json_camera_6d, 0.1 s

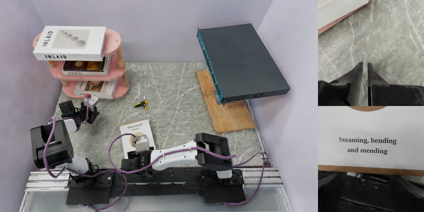R -78 277 919, -18 0 98, 97 -18 17, 67. L -336 35 1038, 44 -36 82, 82 53 -21, 9. Camera 966, 2 -52 -85
{"right": {"position": [-0.078, 0.277, 0.919], "rotation": [-0.179, -0.983, -0.028, 0.968, -0.181, 0.175], "gripper": 0.067}, "left": {"position": [-0.336, 0.035, 1.038], "rotation": [0.365, -0.768, -0.526, 0.821, 0.532, -0.207], "gripper": 0.009}}

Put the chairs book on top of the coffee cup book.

{"right": {"position": [-0.089, 0.238, 0.938], "rotation": [-0.226, -0.972, -0.062, 0.960, -0.234, 0.155], "gripper": 0.067}, "left": {"position": [-0.315, 0.060, 1.028], "rotation": [0.173, -0.900, -0.399, 0.822, 0.355, -0.445], "gripper": 0.009}}
